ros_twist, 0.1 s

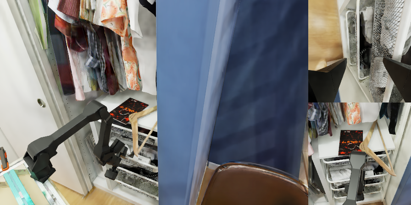R 347 -89 -288, 48 -1 -88, 88 0 48, 71. Camera -246 -594 674, 74 35 -57, 41 -91 -2

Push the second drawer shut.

twist: {linear: {x: 0.035, y: -0.001, z: -0.003}, angular: {x: 0.03, y: -0.09, z: 0.01}}
gripper: {position: 0.072}
